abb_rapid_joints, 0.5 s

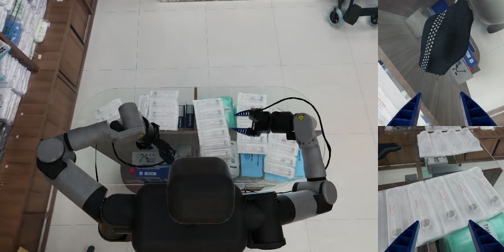R joints -15 -57 -3 -92 69 -78 14, 382 -216 99, 22 83 -52, 97 -23 4, 58. L joints -75 73 -66 -123 -89 -77 -35, 306 155 74, -1 -14 -99, -85 53 -6, 45. Camera 14 -9 1178, 31 0 -95, -2 -100 -1
T_ROB_R: MoveAbsJ [-15.0,-56.6,-2.7,-92.2,69.5,-77.9,14.3], vmax, fine, tool0;
T_ROB_R: g_MoveTo 58.3;
T_ROB_L: MoveAbsJ [-75.5,73.0,-66.2,-122.9,-89.1,-76.6,-35.4], vmax, fine, tool0;
T_ROB_L: g_MoveTo 44.5;

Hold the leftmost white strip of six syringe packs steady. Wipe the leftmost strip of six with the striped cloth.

T_ROB_R: MoveAbsJ [-25.3,-59.8,10.5,-84.3,66.0,-80.5,7.5], vmax, fine, tool0;
T_ROB_R: g_MoveTo 51.4;
T_ROB_L: MoveAbsJ [-85.6,66.1,-74.4,-126.0,-90.1,-77.8,-39.2], vmax, fine, tool0;
T_ROB_L: g_MoveTo 45.9;
